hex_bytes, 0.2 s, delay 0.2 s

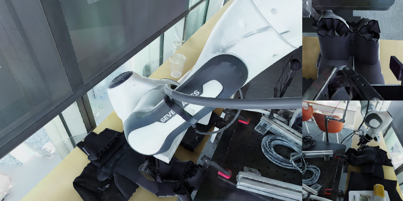R 40 612 313, 32 93 -19, -48 -1 -87, 61. Camera 747, 0 69 72, 100 0 0

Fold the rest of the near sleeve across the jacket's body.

7FF7F48DF7F9803814507
